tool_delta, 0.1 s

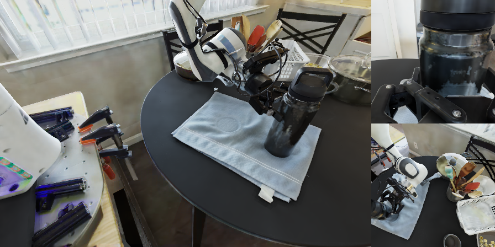R 286 332 377, 48 14 -86, -87 0 -49, 89. Camera 481, -3 69 73, 100 4 0

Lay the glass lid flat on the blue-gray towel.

R503500487500500500500
